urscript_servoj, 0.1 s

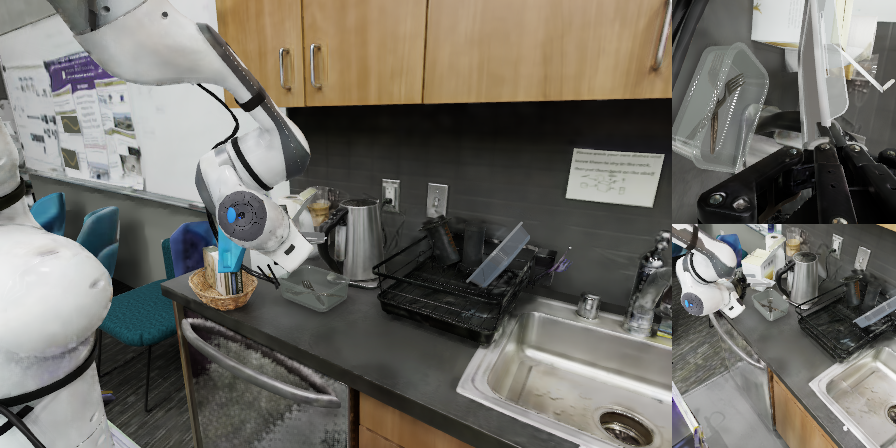R joints -1 -12 -1 -156 132 143 -65, 514 59 216, 80 45 -40, 34 22 92, 4. Camera -126 -474 491, 81 51 -28, 52 -85 -1
servoj([-0.0127, -0.2088, -0.0133, -2.7240, 2.3013, 2.4927, -1.1269])
rq_move(244)

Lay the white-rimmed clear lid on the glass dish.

servoj([-0.0039, -0.1500, 0.0077, -2.6671, 2.3577, 2.5490, -1.1372])
rq_move(255)
